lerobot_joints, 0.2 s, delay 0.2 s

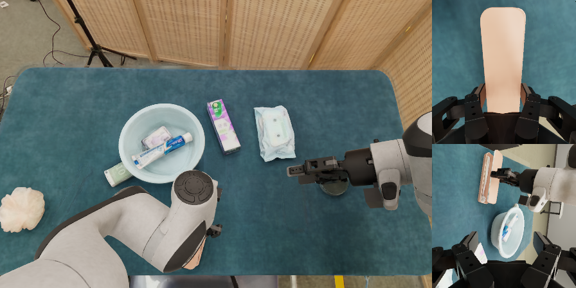R joints 51 -18 -71 -142 39 109 94, 403 -215 252, -3 84 -54, -2 54 84, 76. L joints -62 2 24 -155 -8 148 -63, 286 22 69, -16 4 -99, -22 -97 0, 48. Camera 234 -28 862, 36 0 -93, 4 -100 1
{"right_j1.pos": 50.6, "right_j2.pos": -17.6, "right_j3.pos": -70.6, "right_j4.pos": -142.5, "right_j5.pos": 39.2, "right_j6.pos": 109.2, "right_j7.pos": 94.3, "right_grip.pos": 89, "left_j1.pos": -61.7, "left_j2.pos": 1.7, "left_j3.pos": 23.9, "left_j4.pos": -155.3, "left_j5.pos": -8.0, "left_j6.pos": 148.0, "left_j7.pos": -62.8, "left_grip.pos": 56}

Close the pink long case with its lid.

{"right_j1.pos": 50.6, "right_j2.pos": -17.6, "right_j3.pos": -70.6, "right_j4.pos": -142.5, "right_j5.pos": 39.2, "right_j6.pos": 109.2, "right_j7.pos": 94.3, "right_grip.pos": 89, "left_j1.pos": -61.8, "left_j2.pos": 4.0, "left_j3.pos": 23.2, "left_j4.pos": -154.1, "left_j5.pos": -11.0, "left_j6.pos": 149.0, "left_j7.pos": -61.0, "left_grip.pos": 9}
